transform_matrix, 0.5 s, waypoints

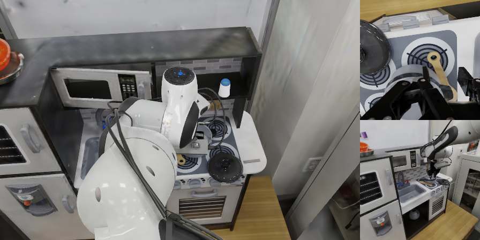R 694 -106 107, 14 -4 -99, 24 97 0, 44. Camera 142 0 858, 66 -13 -74, -18 -98 0
matrix: -0.960 0.242 0.139 0.694 0.239 0.970 -0.036 -0.106 -0.144 -0.001 -0.990 0.107; gripper: 0.044

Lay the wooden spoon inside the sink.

matrix: -0.964 0.218 0.154 0.708 0.214 0.976 -0.036 -0.113 -0.159 -0.002 -0.987 0.035
